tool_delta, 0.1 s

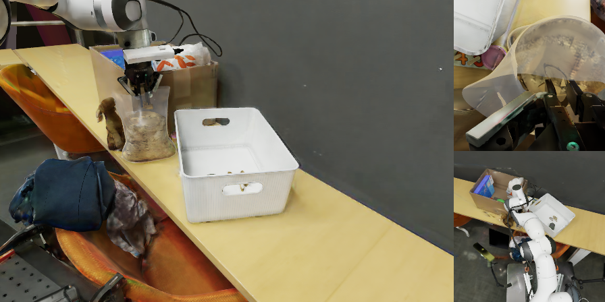R -246 357 833, 4 100 -2, -83 2 -56, 20. Camera 549, 2 54 84, 100 -5 0

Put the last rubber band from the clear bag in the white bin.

R507496421504497503481
